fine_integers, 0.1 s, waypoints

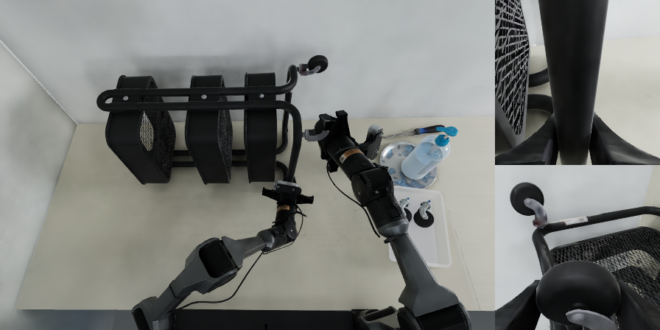R 448 -162 374, 87 27 -41, -42 -1 -91, 59. L 431 -98 82, 92 -16 -36, -18 -98 -2, 23. Camera 12 4 1034, 45 4 -89, 1 -100 -4
44752,-16221,37440,-15939,13187,-7355,5884,43133,-9755,8197,25151,-2519,17203,2260

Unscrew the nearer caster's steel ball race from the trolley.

44913,-15942,37037,-17473,15328,-5060,5162,43133,-9754,8196,25171,-2581,17134,0
